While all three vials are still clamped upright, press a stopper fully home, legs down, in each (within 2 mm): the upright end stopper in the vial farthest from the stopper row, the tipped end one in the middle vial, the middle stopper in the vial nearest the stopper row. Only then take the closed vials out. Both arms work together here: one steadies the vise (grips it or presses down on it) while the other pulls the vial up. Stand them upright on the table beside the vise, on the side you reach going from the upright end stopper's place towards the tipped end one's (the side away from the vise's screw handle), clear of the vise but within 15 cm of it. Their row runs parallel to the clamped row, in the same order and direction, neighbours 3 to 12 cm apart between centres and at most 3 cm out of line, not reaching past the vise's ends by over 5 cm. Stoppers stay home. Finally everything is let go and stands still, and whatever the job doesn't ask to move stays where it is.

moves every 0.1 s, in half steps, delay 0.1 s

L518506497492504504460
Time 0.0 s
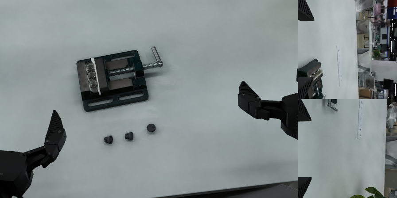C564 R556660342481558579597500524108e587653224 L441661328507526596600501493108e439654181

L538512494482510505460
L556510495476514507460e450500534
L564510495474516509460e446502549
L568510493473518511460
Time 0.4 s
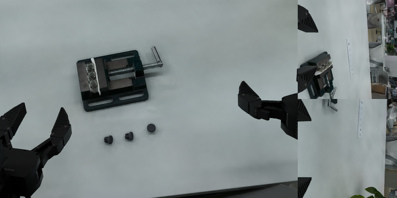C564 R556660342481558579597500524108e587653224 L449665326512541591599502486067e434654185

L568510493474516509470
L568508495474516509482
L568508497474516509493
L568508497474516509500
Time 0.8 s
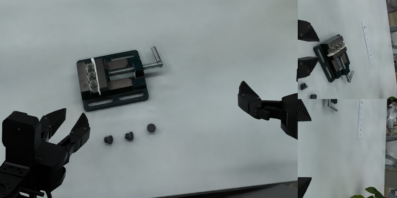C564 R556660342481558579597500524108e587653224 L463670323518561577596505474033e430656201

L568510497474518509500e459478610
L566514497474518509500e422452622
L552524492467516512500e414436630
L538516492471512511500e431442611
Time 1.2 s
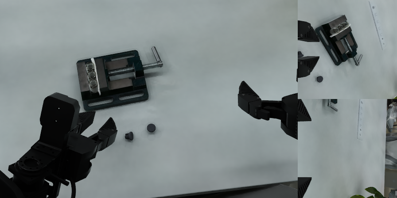C564 R556660342481558579597500524108e587653224 L476673322523572566593504463032e428654219

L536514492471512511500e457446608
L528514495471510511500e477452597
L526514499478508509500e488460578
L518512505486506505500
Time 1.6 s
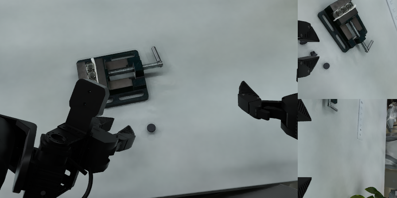C564 R556660342481558579597500524108e587653224 L484675320524583551590502456032e422646235

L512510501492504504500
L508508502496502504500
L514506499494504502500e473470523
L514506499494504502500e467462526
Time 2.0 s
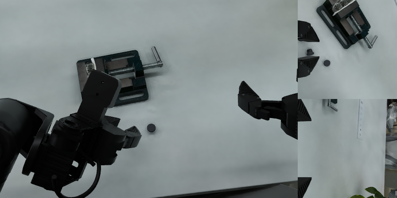C564 R556660342481558579597500524108e587653224 L487677320523586545588500453032e421642241

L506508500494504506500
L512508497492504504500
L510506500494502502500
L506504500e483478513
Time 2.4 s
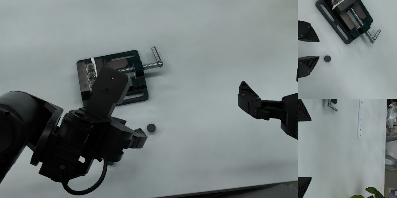C564 R556660342481558579597500524108e587653224 L489679320523589540587500451032e418637246

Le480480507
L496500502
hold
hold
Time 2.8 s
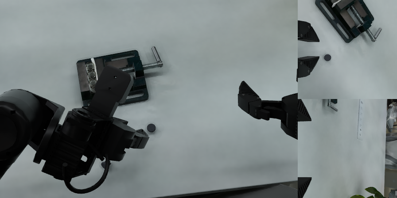C564 R556660342481558579597500524108e587653224 L490679320523589539587499451032e416635248

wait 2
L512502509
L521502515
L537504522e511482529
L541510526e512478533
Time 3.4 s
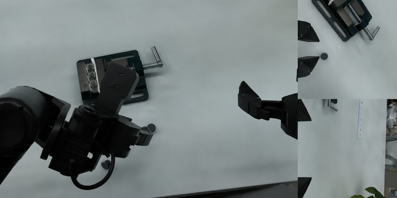C564 R556660342481558579597500524108e587653224 L493679322523589539587499451032e419635250

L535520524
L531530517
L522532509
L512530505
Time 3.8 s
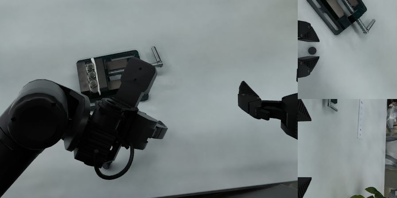C564 R556660342481558579597500524108e587653224 L500684326523589539587500451032e422633254

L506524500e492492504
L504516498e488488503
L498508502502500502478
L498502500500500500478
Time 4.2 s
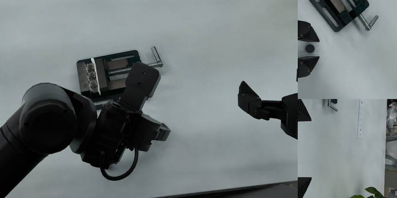C564 R556660342481558579597500524108e587653224 L501688327523589539587499451029e422633254

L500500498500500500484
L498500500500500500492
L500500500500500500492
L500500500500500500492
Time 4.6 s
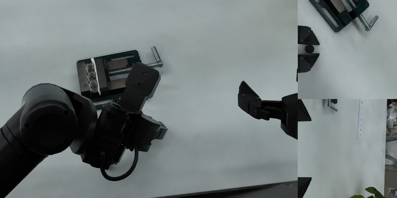C564 R556660342481558579597500524108e587653224 L501688327523589539587500451018e421632254

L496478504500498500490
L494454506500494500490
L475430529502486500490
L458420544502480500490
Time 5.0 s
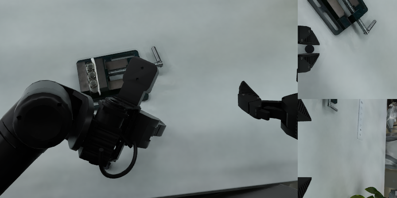C564 R556660342481558579597500524108e587653224 L499682327521589539589500454018e421631255

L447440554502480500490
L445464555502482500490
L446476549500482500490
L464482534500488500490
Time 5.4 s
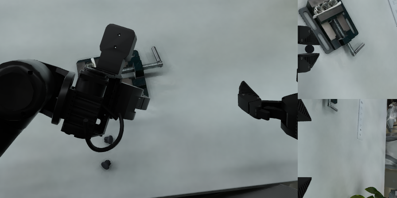C564 R556660342481558579597500524108e587653224 L489672337515589542594500466018e419626258

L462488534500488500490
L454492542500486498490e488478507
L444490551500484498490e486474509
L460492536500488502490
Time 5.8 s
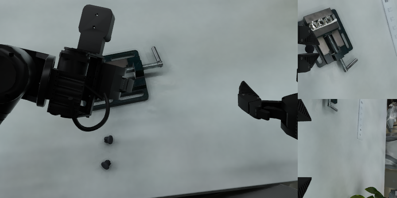C564 R556660342481558579597500524108e587653224 L481670345512589544597499475018e418623260

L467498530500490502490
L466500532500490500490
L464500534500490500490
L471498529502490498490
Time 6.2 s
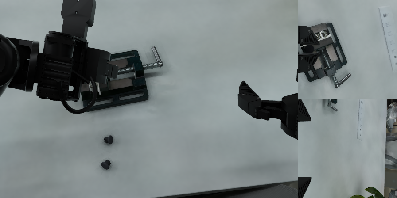C564 R556660342481558579597500524108e587653224 L473670351508589544598500482018e417620261

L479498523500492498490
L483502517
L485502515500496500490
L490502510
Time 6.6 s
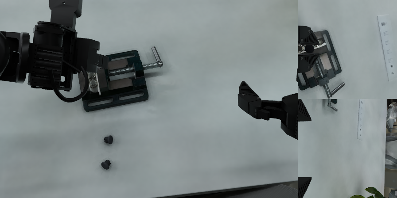C564 R556660342481558579597500524108e587653224 L468670356506589545599500487018e417619262

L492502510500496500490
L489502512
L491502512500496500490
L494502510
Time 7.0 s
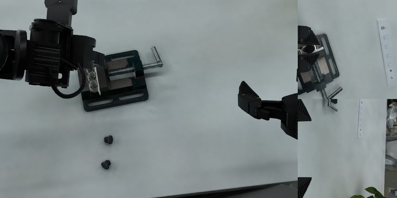C564 R556660342481558579597500524108e587653224 L466671358505589545599500489018e417618263

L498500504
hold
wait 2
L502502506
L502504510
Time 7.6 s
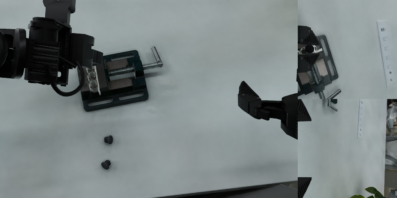C564 R556660342481558579597500524108e587653224 L465671359505589545600500490018e417618263

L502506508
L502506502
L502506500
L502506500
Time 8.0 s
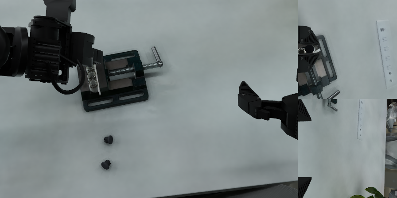C564 R556660342481558579597500524108e587653224 L465672360505589545600500490018e418618264

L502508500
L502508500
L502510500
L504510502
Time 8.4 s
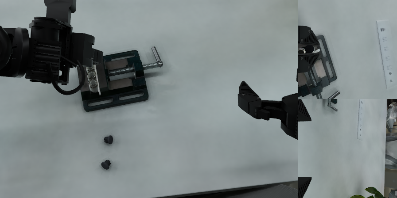C564 R556660342481558579597500524108e587653224 L465673360505589545600500490018e418618264

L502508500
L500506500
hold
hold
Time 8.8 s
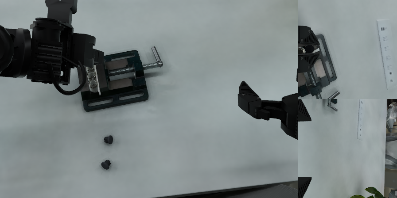C564 R556660342481558579597500524108e587653224 L466674360505589545600500490018e418618264

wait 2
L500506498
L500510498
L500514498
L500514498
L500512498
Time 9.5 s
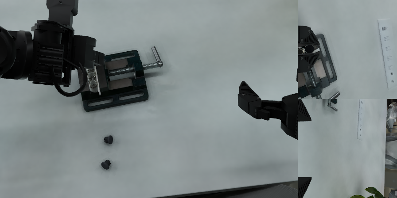C564 R556660342481558579597500524108e587653224 L466675360505589545600500490018e419618263

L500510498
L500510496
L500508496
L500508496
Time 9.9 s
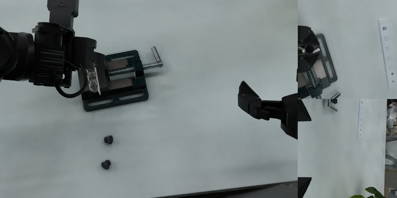C564 R556660342481558579597500524108e587653224 L466676361505589545600500490018e419619263

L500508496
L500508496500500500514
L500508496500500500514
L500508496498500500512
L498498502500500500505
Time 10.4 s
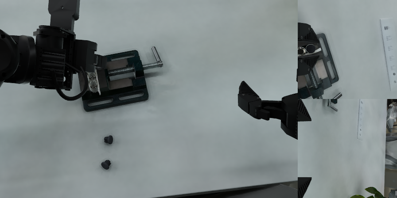C564 R556660342481558579597500524108e587653224 L466678360505589545600500490028e418619263

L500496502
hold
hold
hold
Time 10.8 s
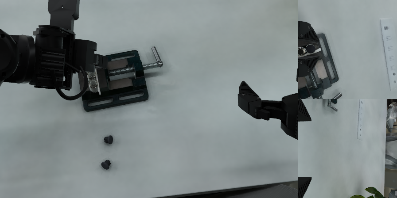C564 R556660342481558579597500524108e587653224 L466678360505589545600500490030e418619263

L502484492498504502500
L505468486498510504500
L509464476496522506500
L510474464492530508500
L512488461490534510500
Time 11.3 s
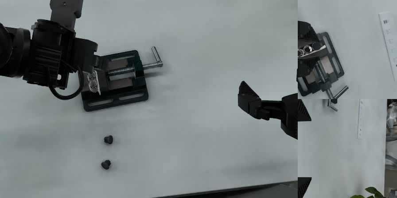C564 R556660342481558579597500524108e587653224 L467673355507591541598502479030e418616264

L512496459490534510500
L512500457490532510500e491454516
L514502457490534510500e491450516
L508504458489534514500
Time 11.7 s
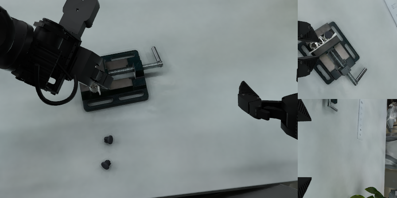C564 R556660342481558579597500524108e587653224 L471673346511594531589505455030e417609267

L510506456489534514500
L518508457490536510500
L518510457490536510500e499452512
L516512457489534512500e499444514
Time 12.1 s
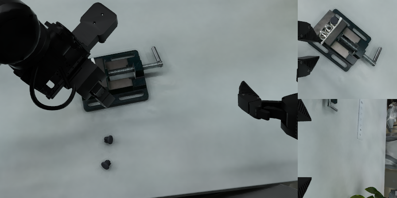C564 R556660342481558579597500524108e587653224 L473674337511597520575506434030e417602270

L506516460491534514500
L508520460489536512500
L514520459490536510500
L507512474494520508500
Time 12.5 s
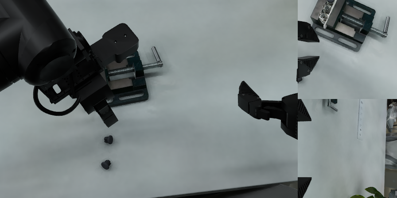C564 R556660342481558579597500524108e587653224 L476678328507599510555504417031e418593272

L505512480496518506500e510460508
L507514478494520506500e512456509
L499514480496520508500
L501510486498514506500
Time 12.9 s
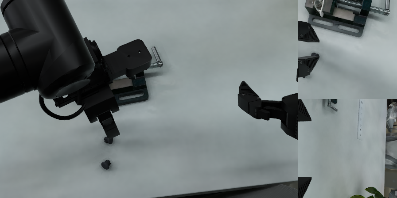C564 R556660342481558579597500524108e587653224 L477681323504600505543502410031e420586274

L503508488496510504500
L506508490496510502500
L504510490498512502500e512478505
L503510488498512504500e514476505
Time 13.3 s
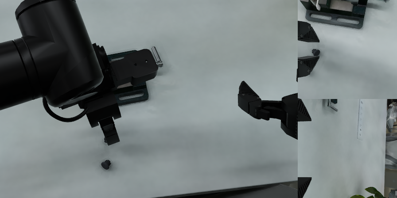C564 R556660342481558579597500524108e587653224 L478683321502600502535501406031e422584275

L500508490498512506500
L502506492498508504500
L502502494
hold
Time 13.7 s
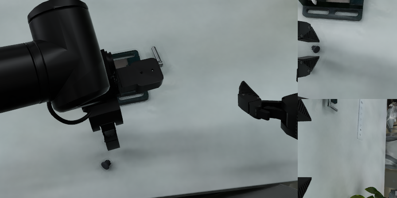C564 R556660342481558579597500524108e587653224 L478684319500600500529500404031e424581276

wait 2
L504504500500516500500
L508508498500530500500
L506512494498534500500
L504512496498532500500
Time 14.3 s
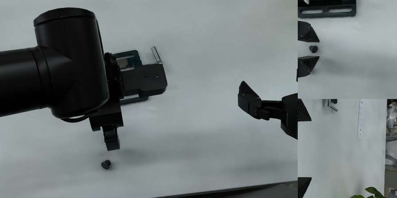C564 R556660342481558579597500524108e587653224 L479685319500600500515500401031e425580276

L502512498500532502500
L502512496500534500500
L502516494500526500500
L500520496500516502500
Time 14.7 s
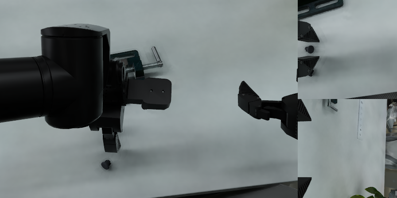C564 R556660342481558579597500524108e587653224 L480687318500600500492500400031e426578276

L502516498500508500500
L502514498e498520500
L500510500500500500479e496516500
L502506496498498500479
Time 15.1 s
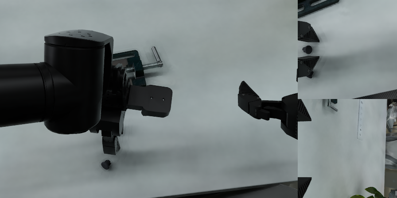C564 R556660342481558579597500524108e587653224 L480690318500600500486500401028e426579276

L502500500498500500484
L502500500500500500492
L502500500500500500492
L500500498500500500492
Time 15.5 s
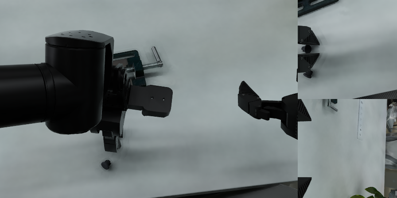C564 R556660342481558579597500524108e587653224 L480690318500600500486500401018e426580276

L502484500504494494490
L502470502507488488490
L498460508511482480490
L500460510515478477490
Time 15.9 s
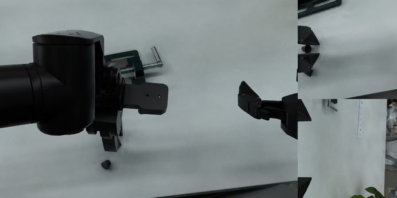C564 R556660342481558579597500524108e587653224 L481687318506600503493504400018e421580274

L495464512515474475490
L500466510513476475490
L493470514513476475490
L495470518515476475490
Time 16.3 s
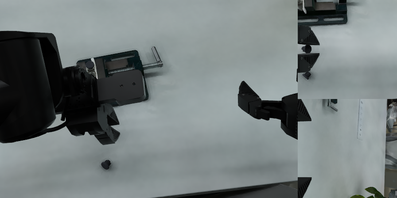C564 R556660342481558579597500524108e587653224 L480680321522596517513514402018e407581266

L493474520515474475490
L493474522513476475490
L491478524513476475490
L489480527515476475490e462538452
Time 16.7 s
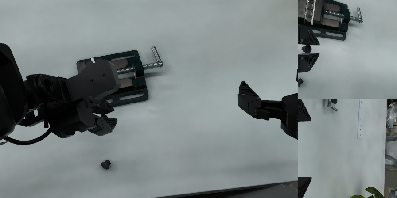C564 R556660342481558579597500524108e587653224 L478674326534588532534521408018e397586256

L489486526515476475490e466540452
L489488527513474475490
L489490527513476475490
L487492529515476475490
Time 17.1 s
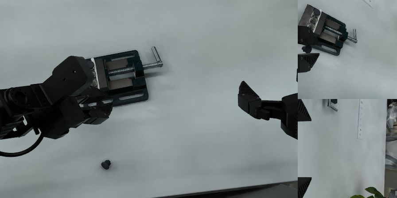C564 R556660342481558579597500524108e587653224 L476670333542577549553522419018e390593247

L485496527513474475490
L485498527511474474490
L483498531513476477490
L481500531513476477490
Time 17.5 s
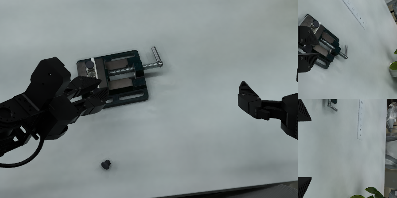C564 R556660342481558579597500524108e587653224 L474668340545562564571519432018e387598241

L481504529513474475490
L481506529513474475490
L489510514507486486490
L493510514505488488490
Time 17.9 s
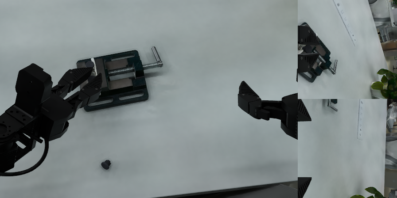C564 R556660342481558579597500524108e587653224 L470668346542548577584512447018e387604238

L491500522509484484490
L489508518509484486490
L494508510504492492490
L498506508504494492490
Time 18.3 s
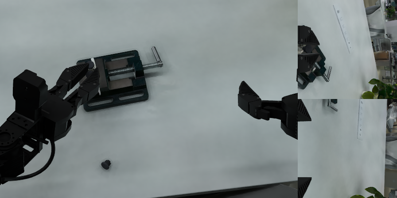C564 R556660342481558579597500524108e587653224 L469668350538540583590506456018e389609238

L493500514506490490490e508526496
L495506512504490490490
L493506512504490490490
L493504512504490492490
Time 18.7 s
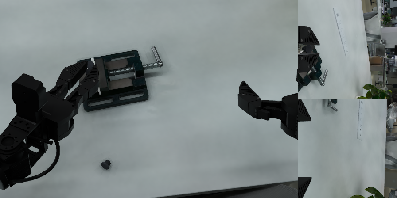C564 R556660342481558579597500524108e587653224 L468669352535534587592502462018e391613238

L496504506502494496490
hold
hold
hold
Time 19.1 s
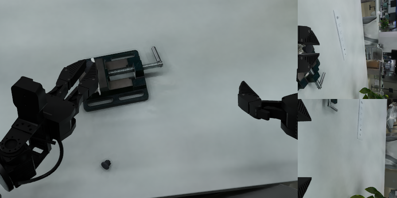C564 R556660342481558579597500524108e587653224 L467669353533532589594500465018e392615238

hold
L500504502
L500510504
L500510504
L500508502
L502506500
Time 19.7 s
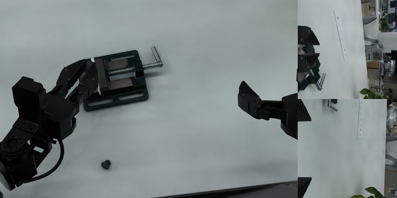C564 R556660342481558579597500524108e587653224 L467671354533532589594500465018e392616239

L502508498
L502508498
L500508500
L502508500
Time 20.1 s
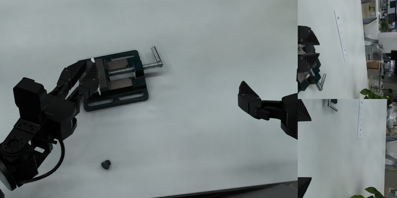C564 R556660342481558579597500524108e587653224 L467671354533532589594500465018e393616239

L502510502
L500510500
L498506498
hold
